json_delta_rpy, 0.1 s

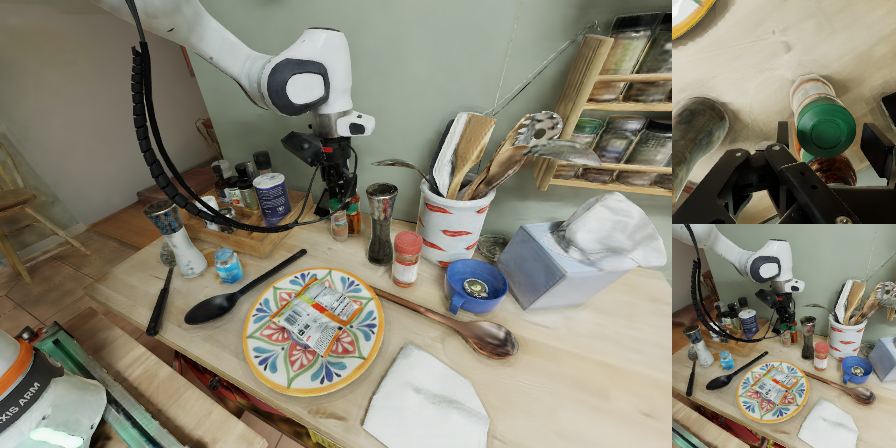R 586 -204 114, -1 0 -100, 53 85 -1, 57. Camera 106 -493 449, 68 43 -59, 48 -87 -8

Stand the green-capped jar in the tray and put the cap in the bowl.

{"arm": {"position": {"x": -0.4, "y": 0.0, "z": -0.4}, "rotation": {"roll": 0.2, "pitch": 0.1, "yaw": 0.1}, "grip": 0.20}}
